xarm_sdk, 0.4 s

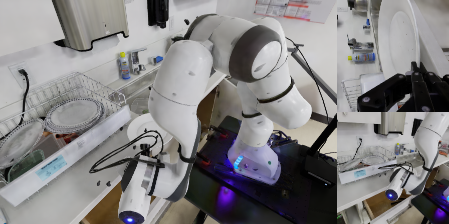R 355 251 60, 53 -78 -33, -22 25 -94, 4. Camera -15 604 686, 45 -62 -64, -81 -59 0
arm.set_servo_cartesian([354.9, 251.2, 60.3, -109.2, -2.2, -144.7])
arm.set_gripper_position(43)

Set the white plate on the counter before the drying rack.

arm.set_servo_cartesian([329.3, 304.1, 54.5, -108.4, -2.6, -141.7])
arm.set_gripper_position(1)
